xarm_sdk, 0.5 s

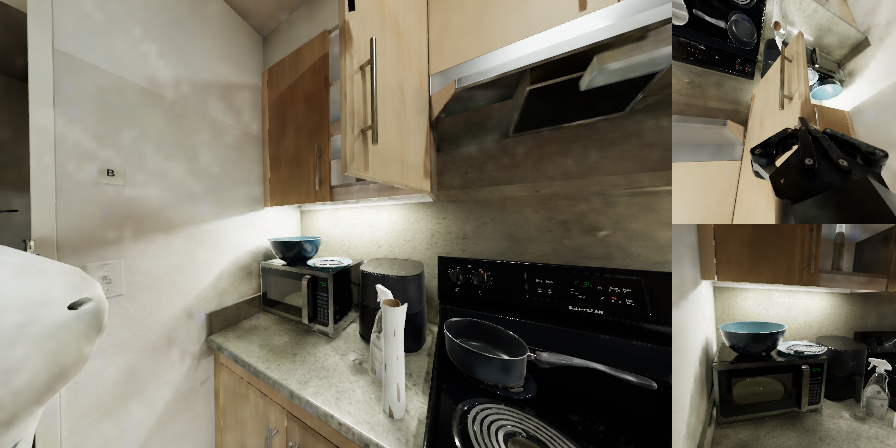R 333 -201 878, 74 15 -66, -21 98 -1, 0. Camera 10 -298 483, 92 38 0, 38 -92 -2
arm.set_servo_cartesian([333.1, -200.6, 878.2, -179.3, 48.7, -167.4])
arm.set_gripper_position(0)

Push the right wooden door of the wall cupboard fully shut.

arm.set_servo_cartesian([403.7, -165.2, 878.1, -179.9, 49.7, -167.9])
